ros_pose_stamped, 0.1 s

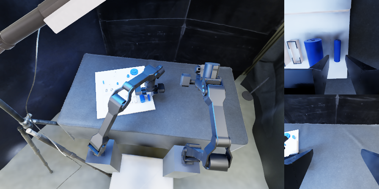R 357 -246 286, 77 2 -64, 1 -100 -2, 86. L 369 -8 52, -1 0 -100, 21 -98 0, 29. Camera -168 7 952, 51 3 -86, 8 -100 2
right_pose: {position: {x: 0.3574, y: -0.2461, z: 0.2858}, orientation: {x: -0.906, y: 0.001, z: -0.423, w: 0.010}}
right_gripper: {position: 0.0860}
left_pose: {position: {x: 0.3691, y: -0.0078, z: 0.0518}, orientation: {x: -0.994, y: -0.108, z: 0.004, w: 0.001}}
left_gripper: {position: 0.0285}

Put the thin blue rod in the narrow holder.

left_pose: {position: {x: 0.3692, y: -0.0086, z: 0.0495}, orientation: {x: -0.994, y: -0.109, z: 0.002, w: 0.000}}
left_gripper: {position: 0.0293}
